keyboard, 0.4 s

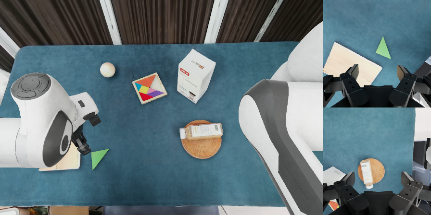R 246 552 206, 2 100 0, -5 0 -100, 85. L -266 687 198, -6 100 -3, 57 1 -82, 71. Camera 871, -1 91 41, 100 2 0

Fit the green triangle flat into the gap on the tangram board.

L> f49 s6 k1 q10 x5
